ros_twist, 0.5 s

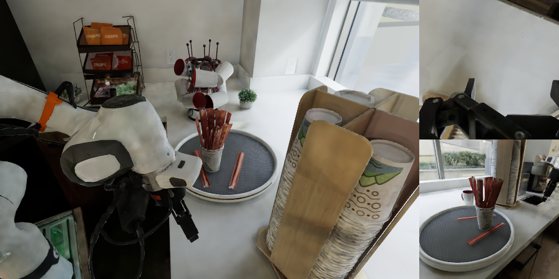R 375 -201 147, 21 -19 -96, 8 98 -17, 84. Camera 251 -504 633, 43 70 -57, 85 -53 0

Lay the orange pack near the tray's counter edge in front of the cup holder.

twist: {linear: {x: 0.037, y: 0.127, z: -0.006}, angular: {x: 0.00, y: -0.06, z: -0.44}}
gripper: {position: 0.084}
